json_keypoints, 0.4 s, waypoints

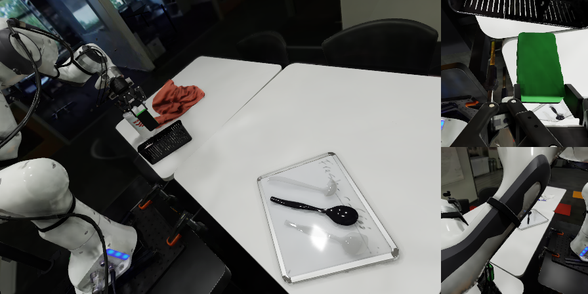R 402 400 265, -10 -54 -83, 97 -22 2, 54. Camera 222 -619 684, 30 71 -64, 66 -64 -40
{"arm": {"points": [414.4, 465.3, 364.9, 365.6, 408.2, 264.2, 438.1, 391.5, 265.9]}}

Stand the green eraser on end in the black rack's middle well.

{"arm": {"points": [419.8, 487.5, 331.9, 388.2, 420.8, 235.7, 421.5, 413.5, 235.9]}}
